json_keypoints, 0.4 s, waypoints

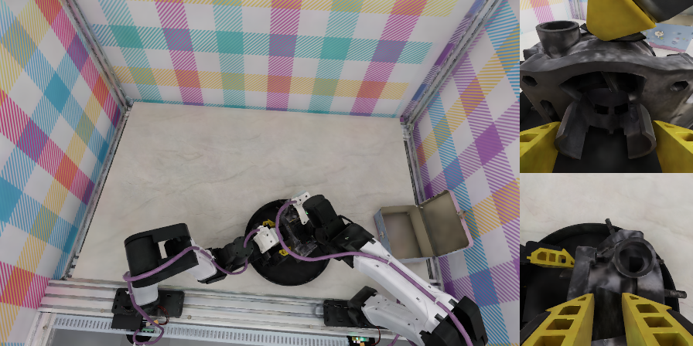R 231 -116 138, 48 37 -80, 58 -81 -2, 22. L 201 -70 67, 53 -79 -32, -83 -55 -2, 75. Camera -90 -10 1000, 48 1 -88, 5 -100 1
{"right": {"points": [172.9, -160.6, 233.0, 218.6, -99.3, 138.0, 243.0, -133.6, 137.1]}, "left": {"points": [137.3, 24.1, 105.8, 160.9, -96.3, 65.9, 240.2, -44.1, 68.0]}}

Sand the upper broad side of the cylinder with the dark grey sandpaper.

{"right": {"points": [193.5, -196.7, 227.3, 241.8, -136.5, 133.6, 261.7, -167.5, 131.2]}, "left": {"points": [137.1, 24.4, 105.7, 162.8, -94.7, 65.9, 238.0, -45.1, 67.9]}}
